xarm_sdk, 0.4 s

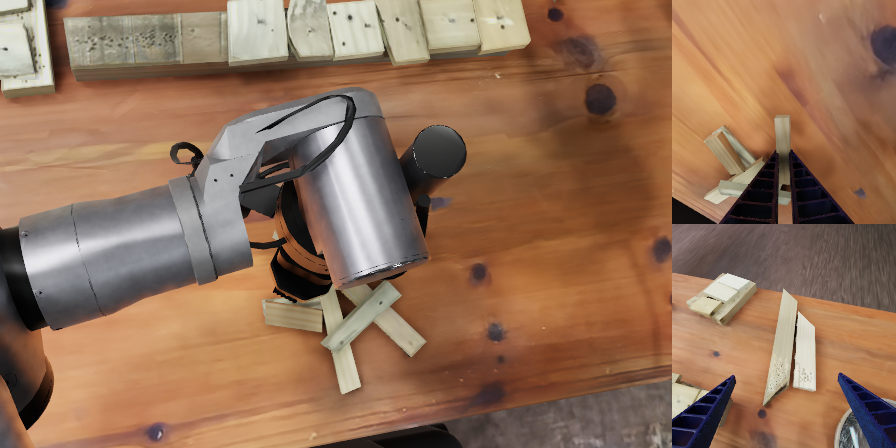R 533 -321 189, 76 21 -61, 27 -96 1, 103. L 268 35 32, -1 0 -100, 82 -57 -1, 12. Camera 186 162 844, 12 -18 -98, -15 -97 16
right.set_servo_cartesian([532.5, -320.7, 188.7, 179.3, -52.5, 16.3])
right.set_gripper_position(850)
left.set_servo_cartesian([268.0, 35.3, 31.8, -179.7, 0.1, 55.3])
left.set_gripper_position(100)

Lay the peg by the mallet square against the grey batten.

left.set_servo_cartesian([299.5, 71.6, 57.9, -181.8, -2.7, 41.0])
left.set_gripper_position(0)
